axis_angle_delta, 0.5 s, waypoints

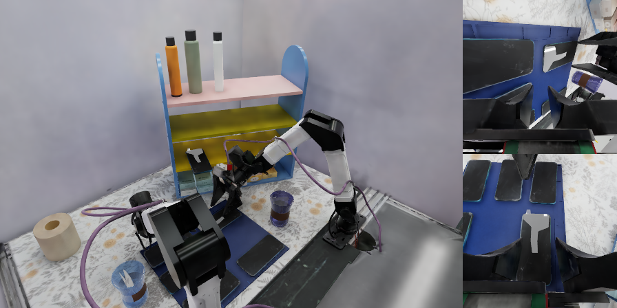R 344 -12 65, 2 93 -38, 100 -1 2, 59. L 318 138 72, 29 -64 -71, 1 -74 67, 26. Camera -201 457 750, 60 -59 -54, -70 -71 0

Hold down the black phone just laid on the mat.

right position: -1.2 1.0 -1.8; rotation: -0.98 0.17 -0.12 14.8; gripper: 4.6
left position: 0.2 -2.3 -2.2; rotation: -0.28 -0.96 0.01 1.7; gripper: 2.6
